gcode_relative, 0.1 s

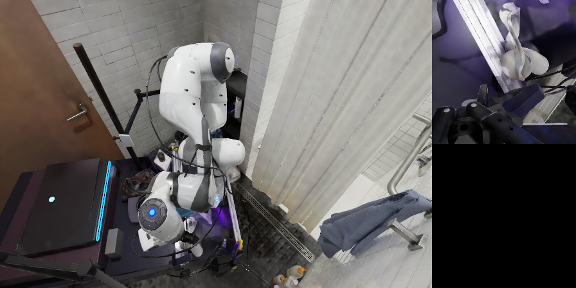R 152 242 179, -6 -11 -99, -89 46 1, 88. Camera 53 470 986, -9 -62 -78, -99 15 0

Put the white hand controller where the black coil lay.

G91 G1 X0.3 Y0.0 Z-0.4 A0.2 B0.0 C-0.2 S87.7
